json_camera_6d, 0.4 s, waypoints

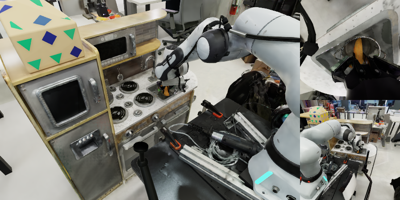R 107 -59 1226, -3 66 75, -98 13 -15, 28. Camera 798, 0 -76 -65
{"arm": {"position": [0.107, -0.059, 1.226], "rotation": [0.195, 0.737, -0.647, -0.980, 0.125, -0.153], "gripper": 0.028}}

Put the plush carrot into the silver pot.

{"arm": {"position": [0.107, -0.060, 1.224], "rotation": [0.195, 0.736, -0.648, -0.980, 0.125, -0.153], "gripper": 0.051}}
